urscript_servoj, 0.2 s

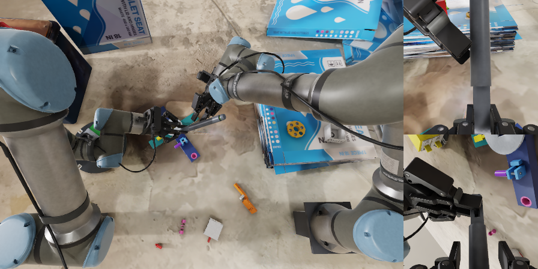R joints -49 -132 -93 -69 147 3, 388 9 220, -70 49 -52, 7 -68 -73, 45. L joints -93 -131 -142 16 34 78, 365 68 172, 6 -85 -52, -100 -4 -6, 19. Camera 75 7 945, 33 -1 -94, -1 -100 1
servoj([-0.8558, -2.3073, -1.6313, -1.2015, 2.5620, 0.0498]) # right
rq_move(125) # right
servoj([-1.6289, -2.2842, -2.4861, 0.2862, 0.5897, 1.3689]) # left
rq_move(200) # left

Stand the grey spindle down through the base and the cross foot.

servoj([-0.8455, -2.3103, -1.6459, -1.1698, 2.5687, 0.0670]) # right
rq_move(127) # right
rq_move(255) # left
